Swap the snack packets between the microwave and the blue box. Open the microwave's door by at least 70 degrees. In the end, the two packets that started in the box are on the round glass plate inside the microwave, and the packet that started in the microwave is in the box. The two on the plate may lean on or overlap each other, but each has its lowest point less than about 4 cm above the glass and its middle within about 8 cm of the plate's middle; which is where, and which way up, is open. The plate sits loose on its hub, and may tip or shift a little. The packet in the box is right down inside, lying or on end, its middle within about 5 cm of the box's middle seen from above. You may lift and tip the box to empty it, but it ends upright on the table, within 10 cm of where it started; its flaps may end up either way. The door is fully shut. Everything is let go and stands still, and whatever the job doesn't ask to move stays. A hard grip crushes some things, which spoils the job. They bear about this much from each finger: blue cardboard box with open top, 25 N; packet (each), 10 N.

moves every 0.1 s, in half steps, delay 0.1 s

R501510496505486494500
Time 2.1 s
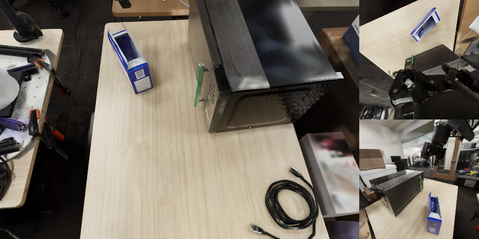C563 R475583377532595503524489596087e342487358

R501522490512472489500
R499530483517468486500
R498526487517470486500
R500520494517468486500
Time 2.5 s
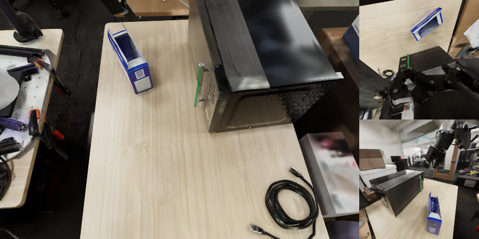C563 R476588375537592516505481598087e343487353

R499524492516468485500
R500524487516468485500
R501524490516468485500
R501522490517468486500
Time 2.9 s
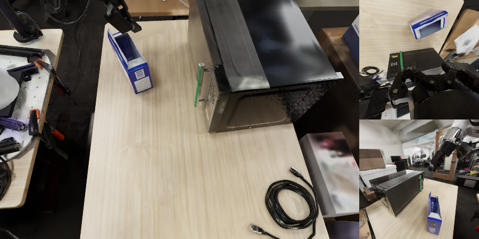C563 R475593373540585535480471594087e346488342

R502522488517470486500
R501522490517468486500
R502522491517468486500
R502522488517468486500
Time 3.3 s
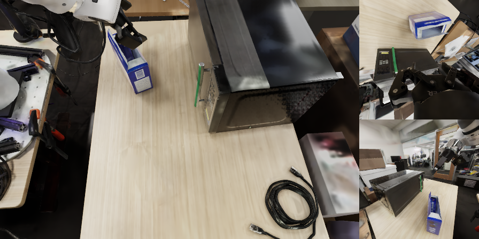C563 R475598371537576553456465582087e351490331

R503522487516468485500
R503522487515468486500
R503524487516470487500
R505526488516470487500
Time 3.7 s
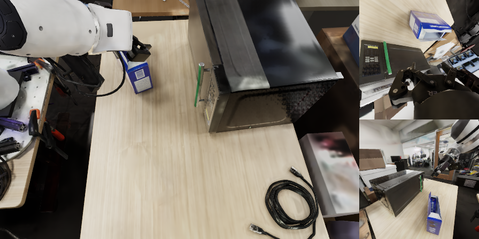C563 R475603368530566569434462565087e358493323

R503526487515468486500
R502526486515468486500
R502524486516468487500
R502528486516468487500
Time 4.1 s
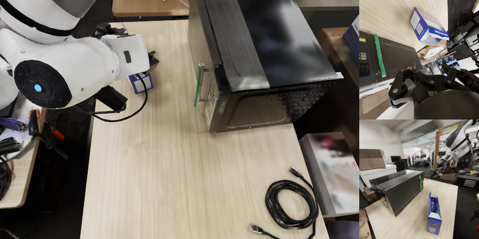C563 R475608366519555581417464544087e368499315

R500530484516468487500
R500528487515468486500
R500530487513468488500
R501534490513468488500
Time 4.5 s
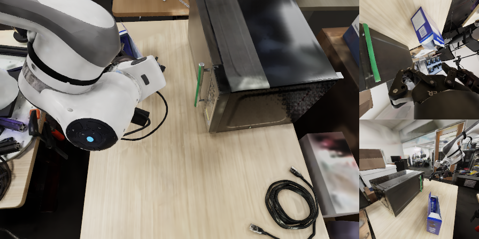C563 R474614363504545589407470519087e376512300

R499534492515468489500
R498538493516468487500
R497538492515468486500
R498544496513468488500
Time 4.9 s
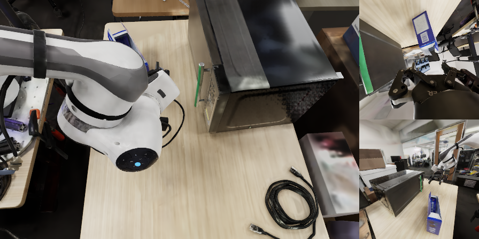C563 R473620362488536592403477497087e384525292

R497548500513468488500
R498550506513470488500
R496546507511476491500
R496538505508480494500
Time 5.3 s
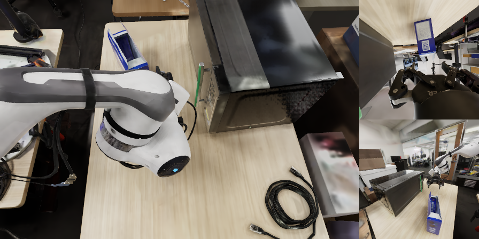C563 R472630363471529591404489473087e394542289

R497518500504490495500
R500516500504492495500
R496518502504490495500
R496522505505490497500
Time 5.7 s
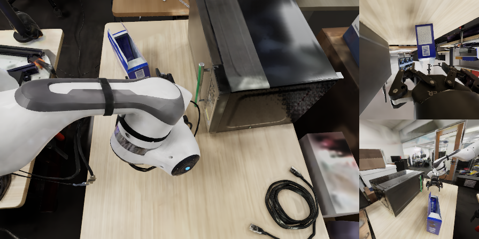C563 R471636364462527589408494462087e399550289

R500522506505492497500
R499514502503492497500
R498512499503492497500
R500514503503492497500
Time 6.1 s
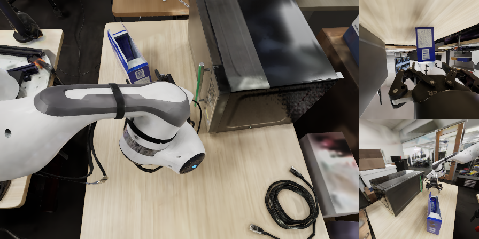C563 R471639365457525587410498457087e402555290

R497516503504494498500
R500510500
hold
hold
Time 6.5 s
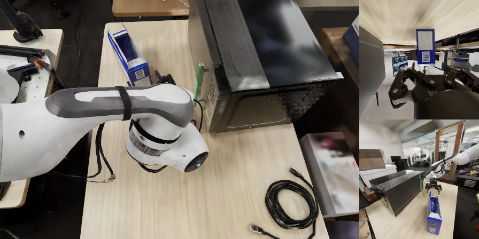C563 R470641365455524586411500454087e404557291

hold
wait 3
R489510522
R479518540
R481520541
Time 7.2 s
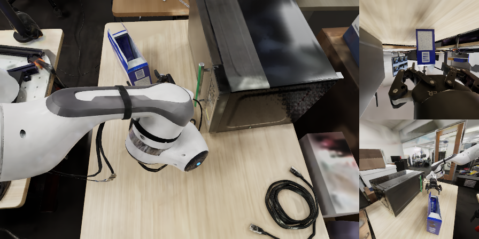C563 R470642366454524586412500453087e404557291

R485514530
R489508519500500500500
R486510522
R492510522
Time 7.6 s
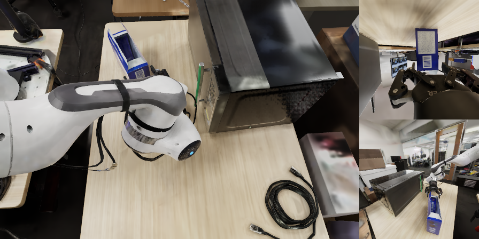C563 R466645374454524585412500453087e403558290

R494508516
R494506513
R494506513
R494504513
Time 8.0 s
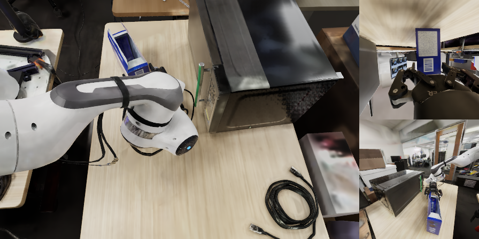C563 R464647377454524585412500452087e404559290

R494504513
R495502509
R497502503
hold
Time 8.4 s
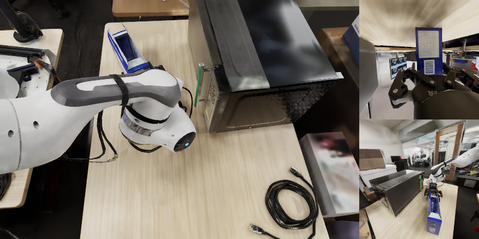C563 R463648379454524585412500452087e404559290

R500500500500500500483
R500500503500500500483
R500500503500500500487
hold
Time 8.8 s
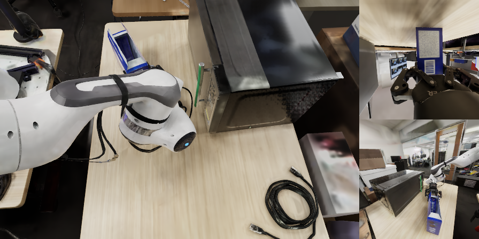C563 R463647379454524585412500452072e403559290

hold
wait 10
R500470497499500502500
R500440494
R498422477491502516500
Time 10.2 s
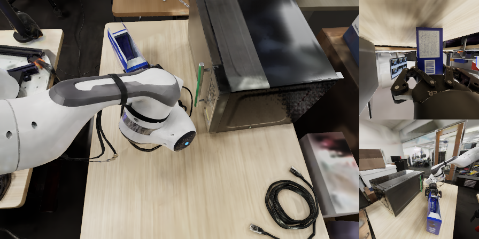C563 R463647379454524585412499453071e403559290

R496428462485504530500
R498456451486506532500
R500472448487508534500
R499486436487512534500
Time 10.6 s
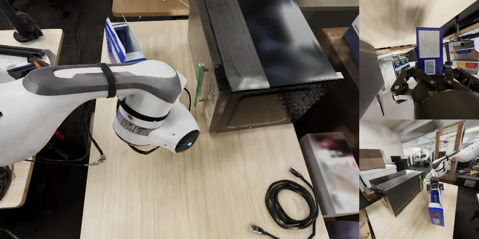C563 R463634372452524584413477457071e399550289

R499488431487512534500
R497490429490514531500
R499488431492514528500
R499492449496510520500
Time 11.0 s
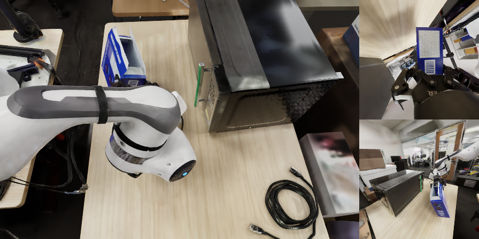C563 R463633359455522586417455468071e397549288

R499488449496510520500
R501490443495512525500
R501490443497512519500
R498488441499512517500
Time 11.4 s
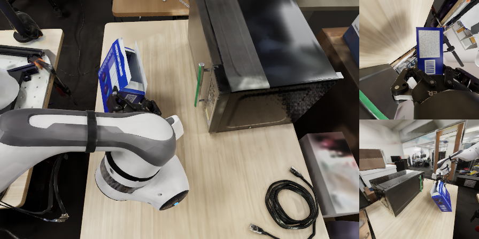C563 R462634346460520590423439480071e394549286

R502490442496514523500
R503490444499512520500
R502490439502514520500
R501492438499514523500
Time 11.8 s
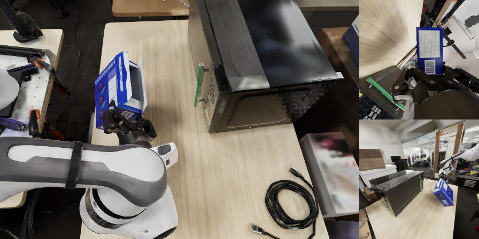C563 R462634334467517593432428489071e391551284

R502492442500512518500
R501488440502514520500
R504492440500516524500
R501494443500514518500
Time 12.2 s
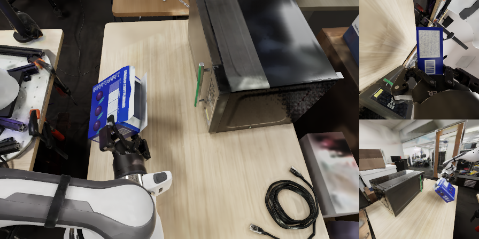C563 R462634321474514596444418497071e388554283

R501492440503514518500
R504494440503516524500
R503494447504512520500
R500496445504512520500
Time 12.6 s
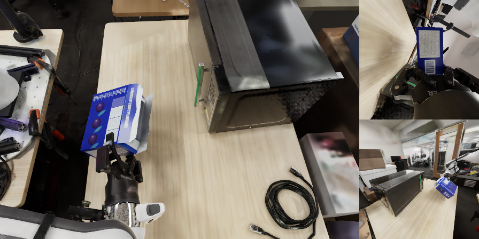C563 R462635311482512598456410503071e387558281

R504496440503516524500
R504494449504514517500
R499494449507514519500
R504496449506516526500
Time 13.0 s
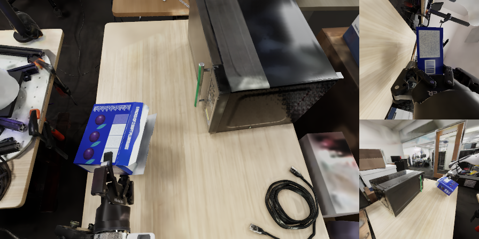C563 R461637298492507599472404505071e385565280

R507494458505510515500
R500492460507510514500
R506496465507510519500
R505494460507512516500
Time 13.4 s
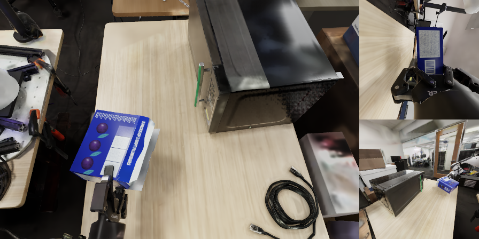C563 R461639290501504600488401504071e384571280

R500494466508510518500
R505492475507510519500
R504492477507510516500
R501490483505506510500
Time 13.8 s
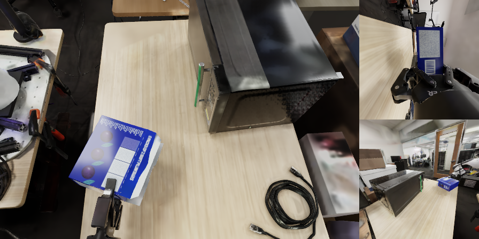C563 R462640284509500600503400500071e384576280

R502490486505506510500
R503490487507506514500
R504492483508510515500e502500501
R501492483508508512500e502498501
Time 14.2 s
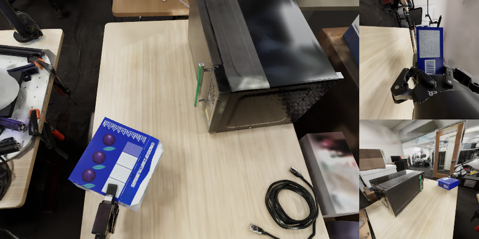C563 R462641281514498599513401496071e382578280

R503490490509508521500
R505488497508508531500
R504488495508510533500
R498486496510508532500
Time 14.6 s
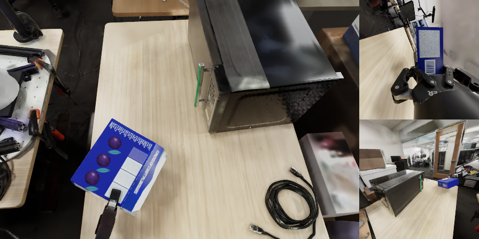C563 R462642280520496598529405490071e382577279

R503484497511506533500
R506488500511504533500e482486493
R507486498511504533500e480488493
R502486494511506533500
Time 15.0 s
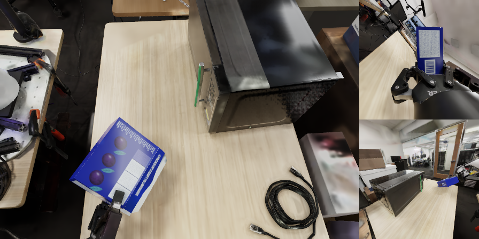C563 R462642280526495597553417482071e379573278

R500486494511506533500
R504486498511504533500
R506486500511504533500
R504490498511506533500e480482496
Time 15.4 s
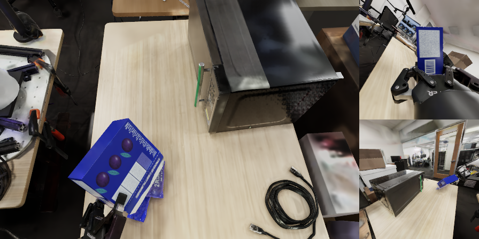C563 R462641280531495595574438473071e376570277

R503490497506504518500e478490495
R501486496
R501490496
R506492500
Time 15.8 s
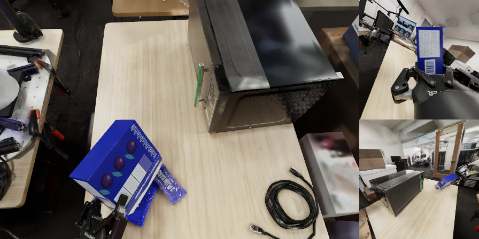C563 R462641280533495594580449469071e373568276

R503492497
R502490494
R501492496
R501496498
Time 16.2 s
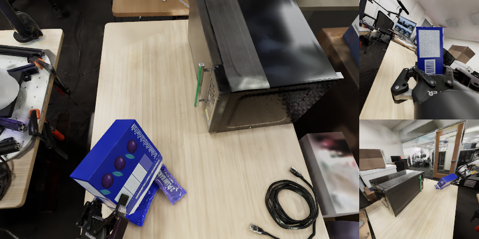C563 R462641279533495594580448469071e373568276

hold
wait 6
R490480505505502512500
R481458510511506528500
R469438515509506523500
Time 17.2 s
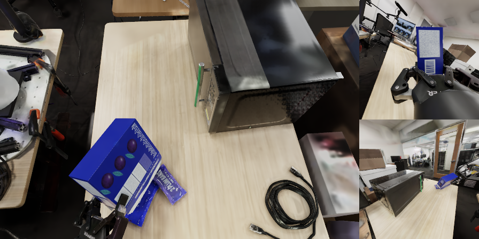C563 R461638280534494594583455467071e372565276

R462432520504504514500e439416501
R479464516502502507500e457458501
R495494509
R503508503
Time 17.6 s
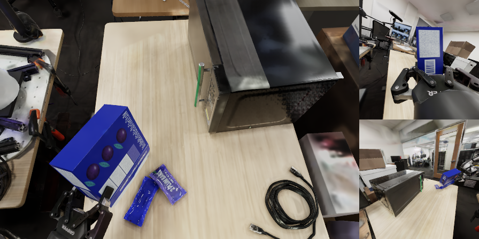C563 R456627282537495593586464463071e364552276

R505504504
hold
hold
hold
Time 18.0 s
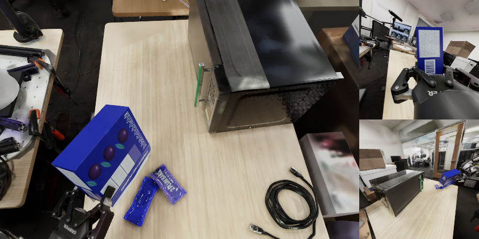C563 R456628282537495593586464464071e364552276

hold
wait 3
R480488514496498489500
R458476530493494478500
R464478527491490471500
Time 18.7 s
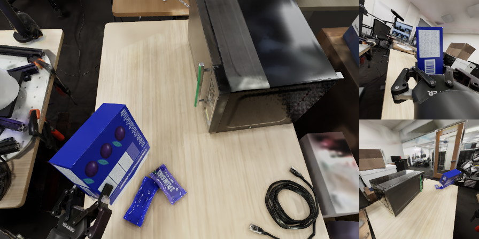C563 R454627284535494593584458466071e363552276

R487490512489490467500
R503502508489488467500
R501504514492488467500
R497500513492490467500e492526494
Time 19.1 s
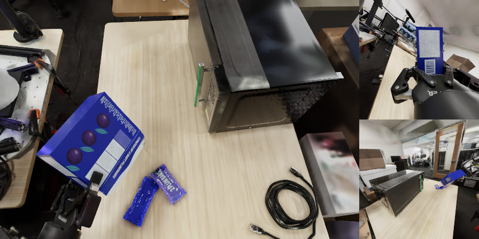C563 R451625288528495596575439475071e361550276

R495500512492490467500e490526494
R495502515493492465500
R496502520494490464500
R498502524494490464500
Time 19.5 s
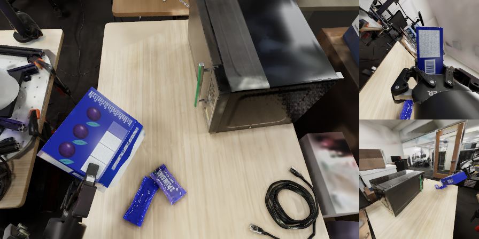C563 R450625292519495598555418485071e360555276

R498502524494492464500
R496504523496494465500
R495504527496494465500
R497504531493494465500
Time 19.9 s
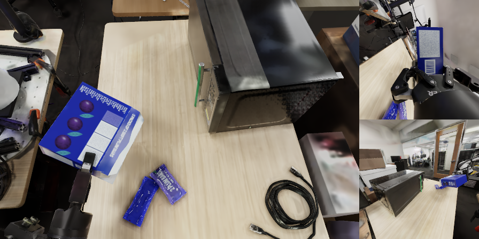C563 R449625296512495599534406491071e360557275

R497504534492494467500e480512499
R496504533490494465500e476510498
R494506532491494464500
R494508535490494465500
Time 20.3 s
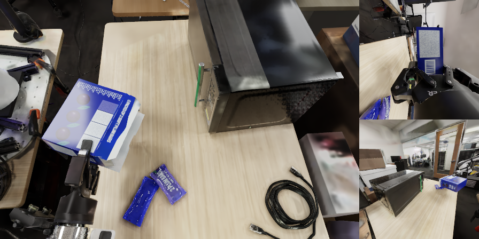C563 R449626304506499600505400499071e357559275

R499506536490494465500
R497506537490494465500
R494508535490496465500
R496508536490496465500
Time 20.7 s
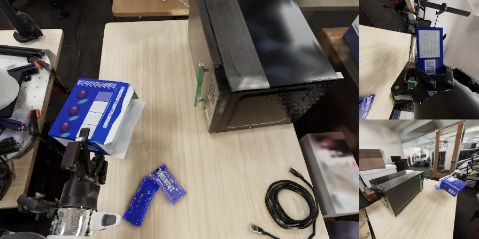C563 R448627311501506600478403506071e353558275

R496506536493496465500
R496508536493494465500e472516499
R496510536493494465500
R497508534493496465500
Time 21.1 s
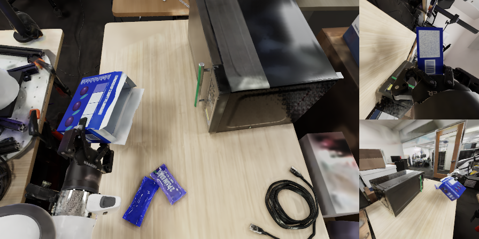C563 R447629317500511599455411510071e349559275

R496508533493496465500
R497508531494494464500
R497508531494494464500
R499508528494496464500
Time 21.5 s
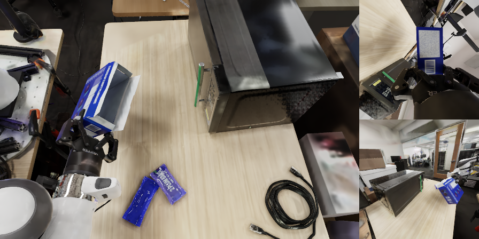C563 R447630325499517599430430512071e343561276

R496508526494496464500e482500503
R495506525496496465500e485498503
R496508523496494465500
R497508521496494465500
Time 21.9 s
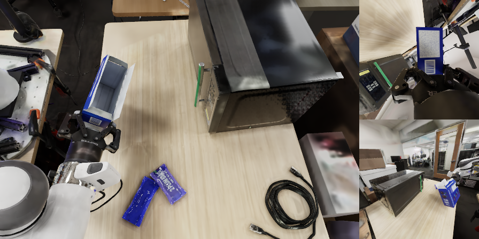C563 R446631330501521598414450511071e340562276

R499506517496496465500
R498506514499496465500e486504504
R497506513499494465500e492496503
R499508507497494466500
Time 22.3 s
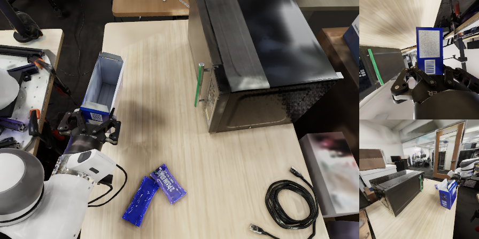C563 R446633334503523597403479508071e335566277

R500508506496494465500
R498528490500498476500
R495546478502500491500e517502496
R498560469e538492490
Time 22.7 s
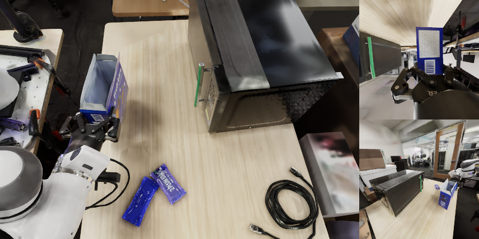C563 R446636333506525597400500506071e335567277

R502554470
R505536478
R497530485
R495514493e511492499
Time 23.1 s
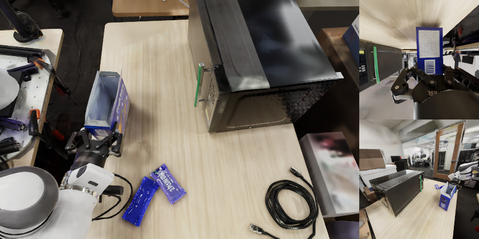C563 R446646327505525597400500505071e341567276

R497504500e513484498
R499500502499498502516
R502500501500500500516
R500502500503500500513
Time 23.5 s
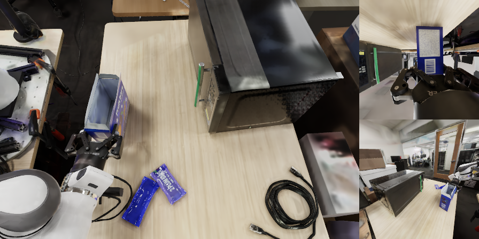C563 R445647327504525597400500505079e342566276

hold
hold
hold
hold
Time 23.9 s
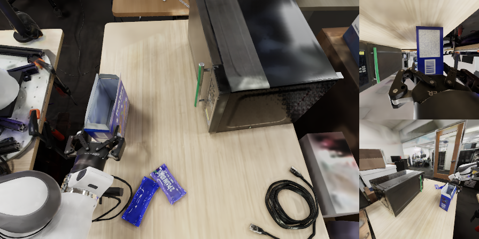C563 R445647327505524597400500505087e342567276

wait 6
R498482480497502500500
R498464462
R495438451490506502500
R495430456485508503500
